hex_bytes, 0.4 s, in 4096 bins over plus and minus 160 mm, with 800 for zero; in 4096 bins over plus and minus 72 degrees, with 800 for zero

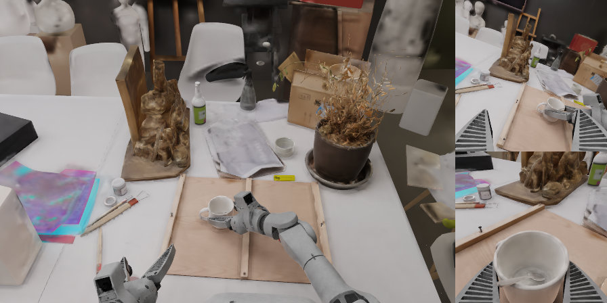R -21 1021 872, -56 53 63, 74 0 67, 98. L -196 799 544, 7 34 94, 94 -33 5, 119. Camera 1082, 0 65 76, 100 0 0

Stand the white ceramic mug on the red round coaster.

9038137487FA8047FB86F800800800800800800026
